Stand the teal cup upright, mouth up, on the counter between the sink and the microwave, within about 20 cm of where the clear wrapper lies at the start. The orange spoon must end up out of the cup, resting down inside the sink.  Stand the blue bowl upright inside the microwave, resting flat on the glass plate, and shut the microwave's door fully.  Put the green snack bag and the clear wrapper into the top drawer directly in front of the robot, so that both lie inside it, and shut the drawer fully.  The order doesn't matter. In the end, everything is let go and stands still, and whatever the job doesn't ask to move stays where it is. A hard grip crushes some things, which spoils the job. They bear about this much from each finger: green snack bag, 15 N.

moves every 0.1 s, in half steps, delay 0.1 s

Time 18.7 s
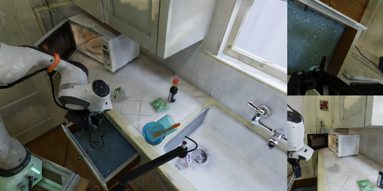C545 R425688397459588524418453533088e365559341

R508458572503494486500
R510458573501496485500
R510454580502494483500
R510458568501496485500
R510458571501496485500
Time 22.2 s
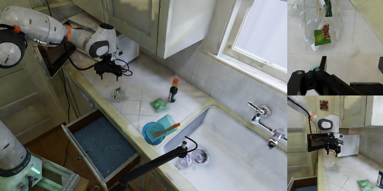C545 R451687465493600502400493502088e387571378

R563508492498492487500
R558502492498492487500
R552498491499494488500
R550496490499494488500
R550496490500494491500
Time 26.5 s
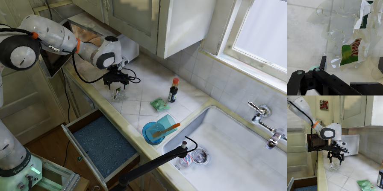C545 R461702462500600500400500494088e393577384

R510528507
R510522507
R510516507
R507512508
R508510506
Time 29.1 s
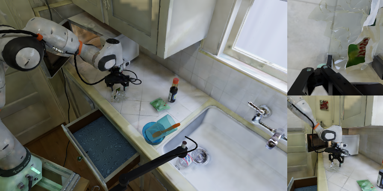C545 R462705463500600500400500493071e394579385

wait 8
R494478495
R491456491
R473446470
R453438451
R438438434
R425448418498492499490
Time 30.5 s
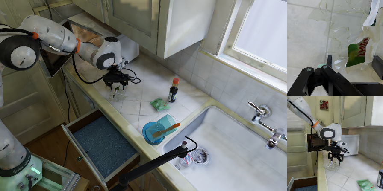C545 R459700460499600500400499493071e391575382

R420454411497486496490
R419462408496480495490
R437470426498482495490
R443474427498476490490
R445478424498468487490
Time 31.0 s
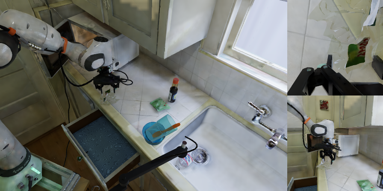C545 R447695447498600497401497485070e383567371

R451482429498466486490
R446482427498462486490
R441480422498458486490
R448480430498462486490
R445480428498462486490
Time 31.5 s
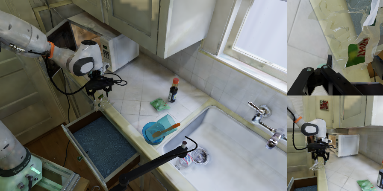C545 R438695434502600494407500464070e375562362

R444480426499458484490
R450482436500462487490
R447492434500462487490
R443502432500460487490
R447510437500462487490
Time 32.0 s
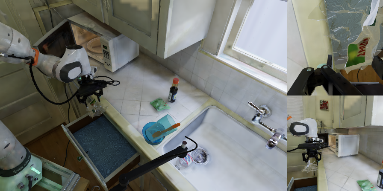C545 R429695422507599492417502444070e367559352

R455534447502470488490
R466554462502476488490
R473572470503480490490
R482558482502486492490
R493568492503492495490
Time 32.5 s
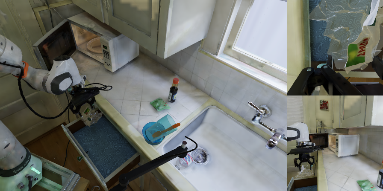C545 R421704414512599493427504432070e366559350

R499576502503498495490
R502590505503500495490
R499578506
R498584508
R498588512
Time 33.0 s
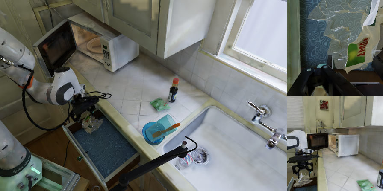C545 R420717411513599493428505431070e374562360

R502596517
R505580516
R507586517
R505590521
R503594524
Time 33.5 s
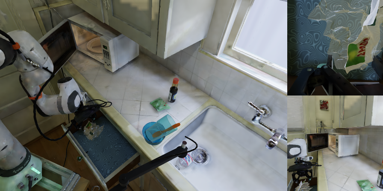C545 R421731410514599493428505431070e385568372

R501584523
R500578522
R501568523
R501558521
R501550521
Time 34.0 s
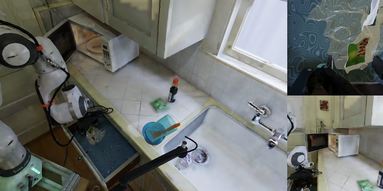C545 R421744411514599492427505432070e391578386

R499538520
R497532519
R496526516
R494524515
R495524513
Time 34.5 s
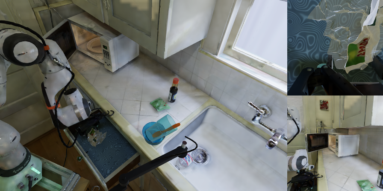C545 R421750411515599492427506432070e390584395

R493524514
R493520514
R493514514
R492508511
R492504511e489512517
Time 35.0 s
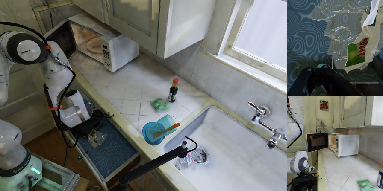C545 R422753412515599492427506431070e388588400

R492502511
R492500511
R493502510
R495502506
R498502504
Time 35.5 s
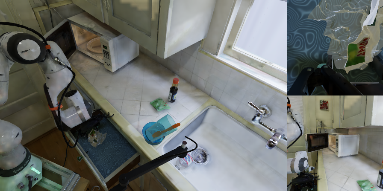C545 R421753413514599494428506431070e388589401

hold
hold
hold
hold
hold
R500498500500500500514
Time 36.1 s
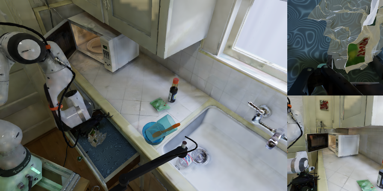C545 R421753413514599494427507432070e387589401

R500498500500500500514
R500498500500500500514
R500498500500500500509
hold
hold
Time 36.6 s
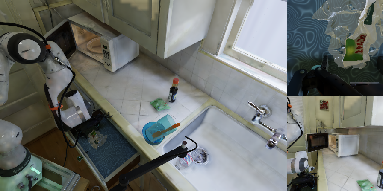C545 R421753413514599494427506431084e388587398

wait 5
R500458500
R500418500
R502372496
R504334488
R495362475
R484360465
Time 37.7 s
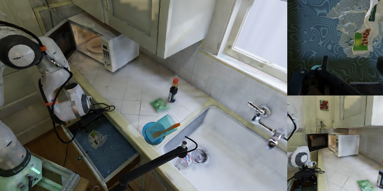C545 R424737418515599496426509433084e390575381

R475362462
R484354467497508501460
R498346470501520498460
R512360468505530496460
R521380468506538497460
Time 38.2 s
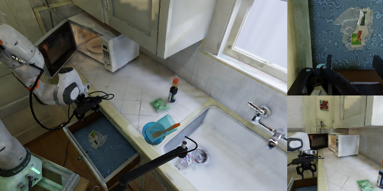C545 R427712417517598496420511440063e374562360

R525404470508542497460
R526420473510546498469
R530432477510550498478
R534438482510552498487
R541442485510552498500
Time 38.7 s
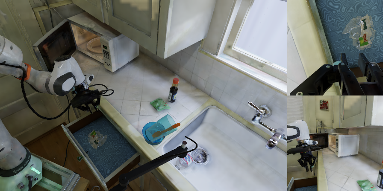C545 R436695413522598497408520466023e362559347

R547446488512552499500
R551454488512554499500
R556462488511554501500
R558470488511554501500
R563476488511552501500
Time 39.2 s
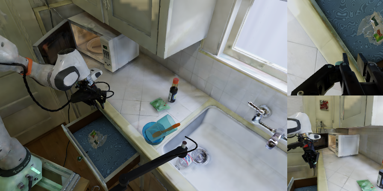C545 R448684411526596497404526499023e360559345

R567486488511552501500
R572496488511552501500
R577506486511552501500
R582510486511552501500
R585512488509550500500
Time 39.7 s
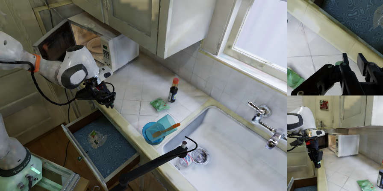C545 R462679407529596496410529533023e363559347

R590512488509550500500
R590514488510550498500
R592514487510550498500
R593516485508550497500
R594518484508550497500
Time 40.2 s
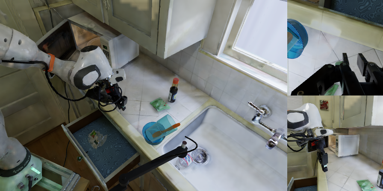C545 R478678403531595494427528562023e372560351

R595520482508550497500
R594520479510550498500
R567522488506536501500
R563522488504532500500
R555522490504528502500
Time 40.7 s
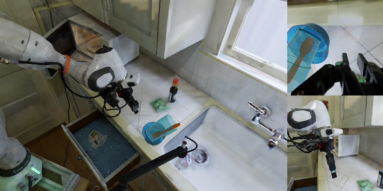C545 R493678398533594491448526582023e380562354

R551520488504528502500
R540520492501522503500
R533522493501518503500
R528522494500516504500
R523522494500514504500
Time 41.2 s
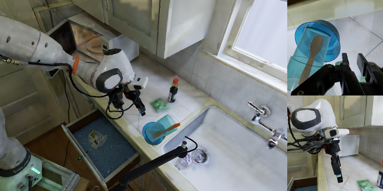C545 R501678396534594489461524589023e386564356

R521520495500512504500
R518520496500512504500
R517520498500512504500
R515520497500512504500
R514522498500510504500
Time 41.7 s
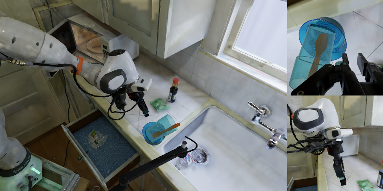C545 R505678394534593488468523592023e388565357

R507522499499506506500
R504522502499502506500
R498520504498502508500
R498520504498500508500
R495520504499500506500
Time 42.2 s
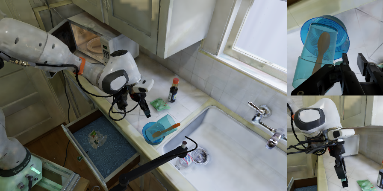C545 R507678394534593488471523593023e389565358

R495520504499500506500
R495518506499500506500
R496512507
R498506508
R498500508
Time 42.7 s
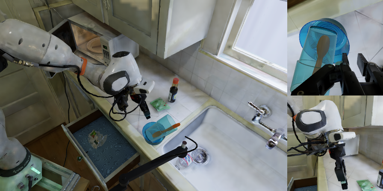C545 R507681394532594487471523593023e391566359

R498498504
hold
R497498496
R497498496
hold
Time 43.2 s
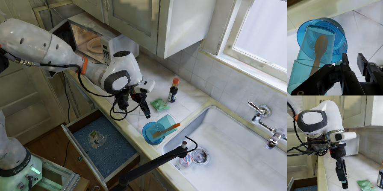C545 R507681394531594487470523593023e391566359

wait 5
R505522494498504504500
R512540490496506507500
R519552490496508507500
R526556493496506507500
R529552497497504505500
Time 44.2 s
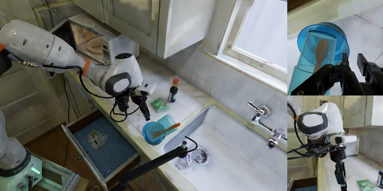C545 R507685392528595485471523593023e393567360

R525538500
R524532501
R522526500
R522524500
R521526499
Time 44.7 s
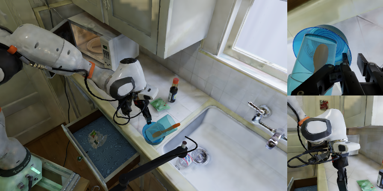C545 R508691392526595484472524593023e397570362

R522528500
R522528500
R523526503
R523520503
R522514505
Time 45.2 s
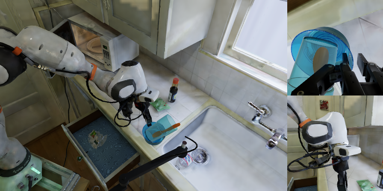C545 R509694391525595483472524593023e399571363

R521510507
R520510506
R520510506
R516510504
R512508502
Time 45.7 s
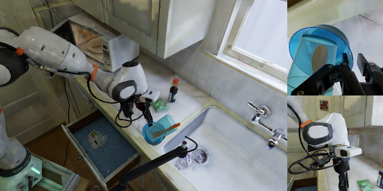C545 R510695392526595484472524593023e400572364

R507504499
hold
hold
R497496501
R496498503
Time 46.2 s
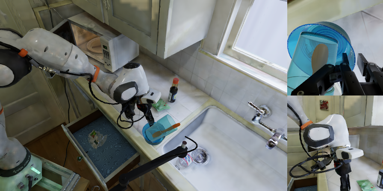C545 R512695392526595484472523593023e401573364

R496498503
R496498503
R497498501
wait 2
R496498498
R496498498500502500477
R496498498500500500477
R496498498500500500479
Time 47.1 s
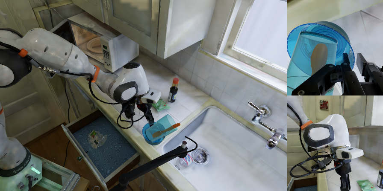C545 R512695392526595484472523593011e401573364

R496498498500500500489
hold
hold
hold
hold
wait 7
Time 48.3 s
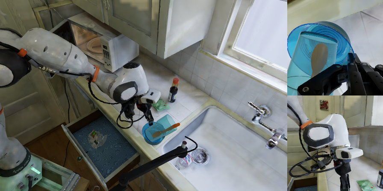C545 R511695391526595484472523593003e401572364

hold
R495494509
R491486518
R478486538501492498497
R466490552501486498497
R456494563501482498497
R454498566500480496497
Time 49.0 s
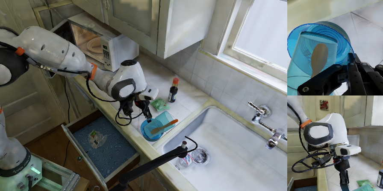C545 R507694398527595487468522592003e399571364

R454498566501478494497
R457500565501476494497
R459500562501478494497
R464498556501480494497
R472498544500484496497
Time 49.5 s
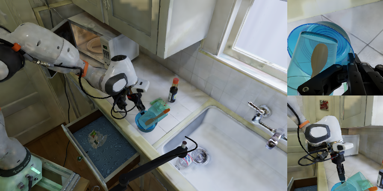C545 R499694411530595492457521588003e395569365

R479498536500486496497
R483498532498488495497
R486500527498488495497
R485504524500490496500
R484510523501492498500
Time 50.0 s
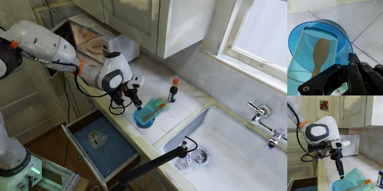C545 R496692416533594494451522584002e393569365

R485514519501494498500
R486518518
R488522519
R488524519
R490524515
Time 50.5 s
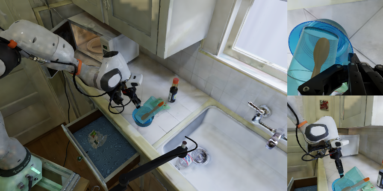C545 R494692418533594495449522583002e392568365

R491524513
R492524511
R493524510
R493524510
R493524510
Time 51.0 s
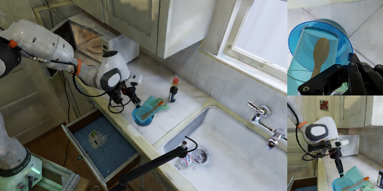C545 R494692419534594496449522583002e392568365

R495524506
R494524503
R495524502
R495524502
R495524502
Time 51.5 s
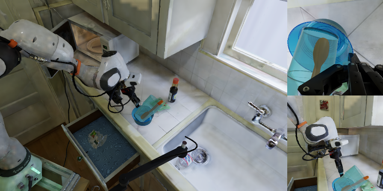C545 R494692419534594496449522583002e392568366

R495522502
R495522502
R495522502
R495522502
R495522502
R495522502
R492512503499500502521
R487502502499500502521
R482480504499500502519
R487450504500500500511
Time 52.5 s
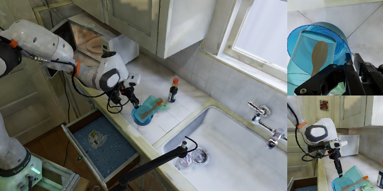C545 R491694420533594495448522583021e391568365

R492416507
R489392508504502502500
R499366524509500505500
R511350540514498507500
R540350539520494510522
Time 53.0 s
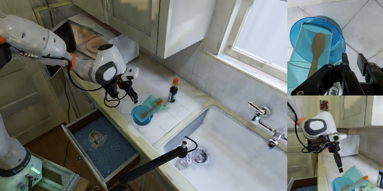C545 R490680424533594500449518584023e386565363

R566360534525492513522
R585390515525490513519
R597416496523490512511
R592440487520490510500
R598458486520490510500
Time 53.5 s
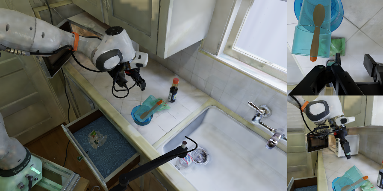C545 R501661426528595515447502585045e386564360

R602468486520490510500
R593472490518490509500
R591490486515490510500
R583508483512488511500
R573524482510488512500
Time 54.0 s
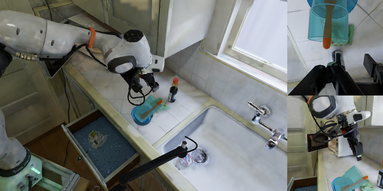C545 R514661422523594525445491583045e394568361

R564532481508490511500
R555528486507490508500
R540512496506492505500
R534502500504492505500
R531496501504492505500
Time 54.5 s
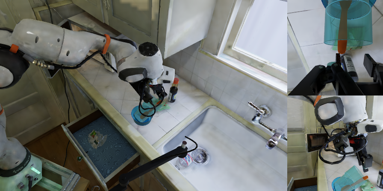C545 R521670417518595526445488583045e402573363

R530494500504492505500
R529494497507492504500
R529494497507492504500
R527494496507492504500
R526494498505492503500
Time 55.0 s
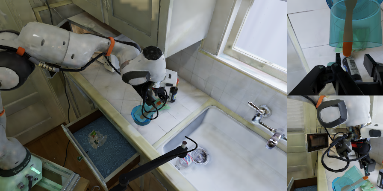C545 R523673416516595526445487582045e404574363

R525492500505492503500
R523488503505492503500
R521482504505492503500
R520478506506492501500
R517476507506492501500
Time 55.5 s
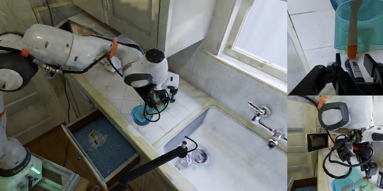C545 R524675415515595526444487582045e406576363

R517478507506492501500
R517478507506494501500
R516480504506494501500
R512486502
R507494504
